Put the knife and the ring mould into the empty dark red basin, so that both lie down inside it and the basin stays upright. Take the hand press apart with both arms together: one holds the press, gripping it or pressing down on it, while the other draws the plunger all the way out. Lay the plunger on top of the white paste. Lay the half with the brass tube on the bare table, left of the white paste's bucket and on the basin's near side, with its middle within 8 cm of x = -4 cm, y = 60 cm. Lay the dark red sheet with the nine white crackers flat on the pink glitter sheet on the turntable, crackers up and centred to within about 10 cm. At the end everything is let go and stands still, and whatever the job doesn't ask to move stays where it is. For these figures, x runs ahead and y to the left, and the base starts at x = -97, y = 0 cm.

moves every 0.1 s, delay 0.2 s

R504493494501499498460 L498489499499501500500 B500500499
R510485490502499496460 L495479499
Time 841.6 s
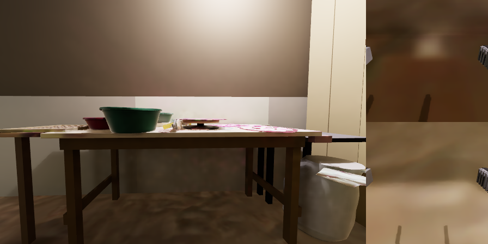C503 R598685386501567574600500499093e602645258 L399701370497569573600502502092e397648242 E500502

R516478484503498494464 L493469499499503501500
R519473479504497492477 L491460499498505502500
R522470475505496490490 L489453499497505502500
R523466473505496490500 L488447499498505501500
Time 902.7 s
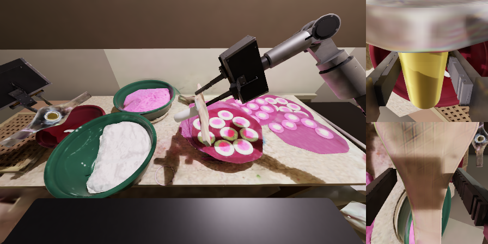C545 R514558332418557497442418506050e629552307 L370580337499597523437517425034e338532266 E500545

L454520472495509503490e486528476
L460521472495508503490e489527478
L466521472496507503490e491526479
L472520473496507502490e493524481
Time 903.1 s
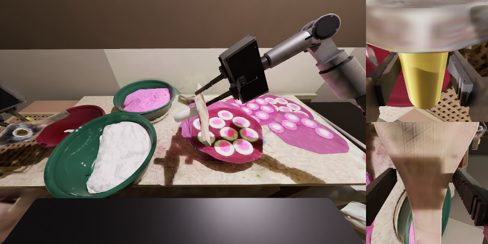C545 R514558332418557497442418506050e629552307 L349588325495598517425508434034e331544256 E500545

L477517476496506501490e495521484
L482515480496505501490e497517487
L487512484497504500490e498513489
L491509488498503500490e499510492
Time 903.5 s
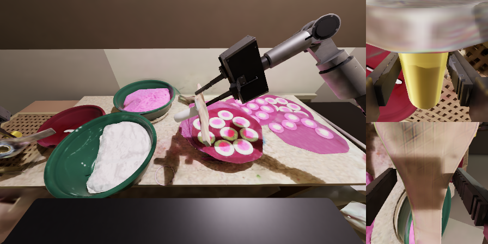C545 R514558332418557496442418506050e629552307 L337596315493599512418502442034e328554248 E500545

L494505493e499506495
L498502497e500502498
hold
hold
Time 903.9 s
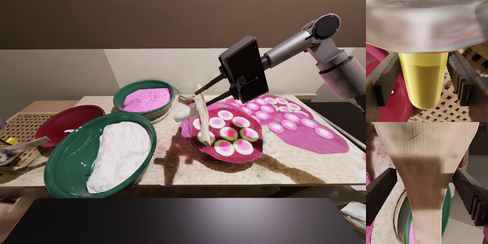C545 R514558332418557497442418506050e629552307 L334599310494599510416500445034e328558245 E500545

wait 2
L500509501e500502498
L501530504500499501490e499510494
L504552505e499516488
L508564501e500519484
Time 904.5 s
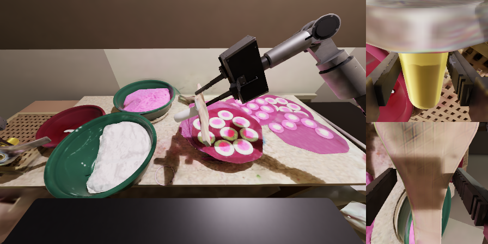C545 R514558332418557497442418506050e629552307 L334602311493599511416500445034e328559244 E500545

L511559496499501499490e500516484
L509537496e500510489
L504514497e500504496
L501502500
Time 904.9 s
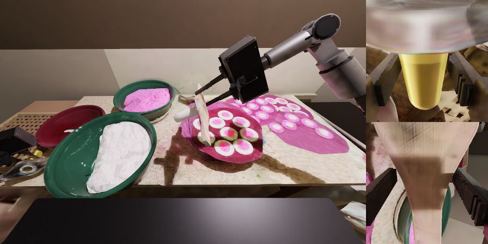C545 R514558332418557496442418506050e629552307 L338626311493599509416500445034e328566239 E500545

hold
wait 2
L500503500
L500507500
L500508500
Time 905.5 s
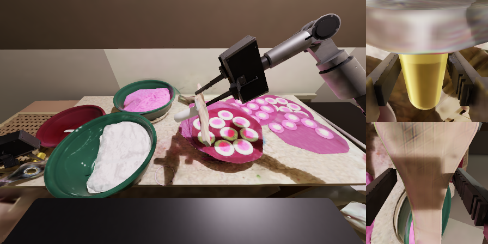C545 R514558332418557497442418506050e629552307 L338628311494599510416500445034e328567238 E500545

L501508500
L501505500500500500522
L500501500500500500522
L500500500500500500518
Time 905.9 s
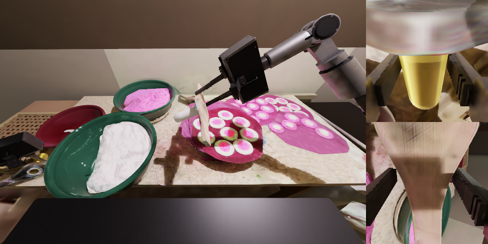C545 R514558332418557496442418506050e629552307 L338631311493599510416500445036e328567237 E500545

L500500500500500500505
hold
hold
hold
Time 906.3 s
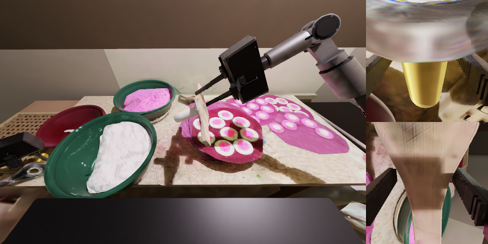C545 R514558332418557497442418506050e629552307 L338631311493599510416500445055e328567237 E500545

L498488500
L496475499
L495467499500500500475
L495463500500500500475
L494457500500500500484
L493452499500500500495
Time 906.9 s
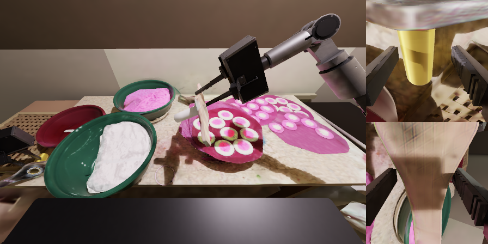C545 R514558332418557497442418506050e629552307 L337621311493599510416499445040e328565239 E500545

L499450500501497500500
L504450500501495500500
L516457500500490500500
L526464501500485500500
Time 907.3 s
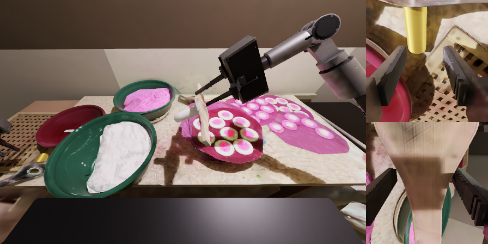C545 R514558332418557497442418506050e629552307 L335601310493599510418500443031e328558245 E500545

L530471501500485500500
L531477501500484500500
L531480501500484500500
L531480502500484501500
